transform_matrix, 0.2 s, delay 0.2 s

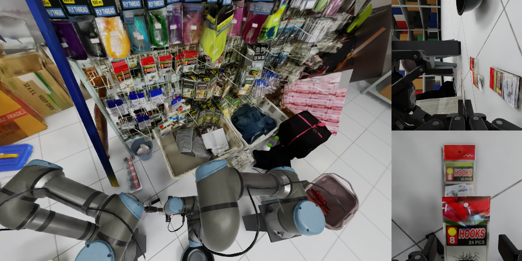R 161 183 123, 3 16 -99, -99 17 0, 77. L 169 230 114, -17 -97 -17, 2 17 -99, 3. Camera 49 112 1250, 53 -16 -84, -16 -98 8
right matrix: -0.167 -0.986 0.029 0.161 -0.972 0.169 0.165 0.183 -0.167 -0.001 -0.986 0.123; gripper: 0.077
left matrix: -0.986 0.024 -0.168 0.169 0.169 0.170 -0.971 0.230 0.005 -0.985 -0.172 0.114; gripper: 0.003

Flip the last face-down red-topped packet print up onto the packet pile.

right matrix: -0.168 -0.985 0.030 0.161 -0.972 0.171 0.164 0.184 -0.167 -0.002 -0.986 0.112; gripper: 0.076
left matrix: -0.985 0.023 -0.169 0.169 0.170 0.170 -0.971 0.230 0.006 -0.985 -0.171 0.114; gripper: 0.000
